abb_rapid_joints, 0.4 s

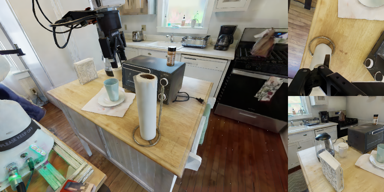R joints -41 -30 8 -145 1 121 39, 343 -224 299, 6 -8 -99, 95 30 4, 78. Camera 8 -539 448, 70 43 -56, 51 -86 -2
MoveAbsJ [-40.8,-30.3,7.8,-145.2,1.5,120.7,38.9], vmax, fine, tool0;
g_MoveTo 78.4;

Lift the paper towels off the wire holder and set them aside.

MoveAbsJ [-49.3,-24.4,4.7,-133.8,-5.1,116.2,45.6], vmax, fine, tool0;
g_MoveTo 87.8;
